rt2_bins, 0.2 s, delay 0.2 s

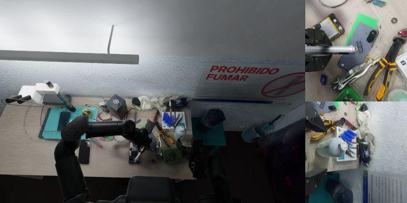R 380 -224 164, 73 8 -68, 7 -100 -5, 87. L 350 34 68, 0 0 -100, -51 -86 0, 21. Camera 79 1 1184, 48 -1 -88, 3 -100 2

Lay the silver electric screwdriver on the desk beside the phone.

0 165 131 136 133 163 104 118 118 127 123 129 129 171 231
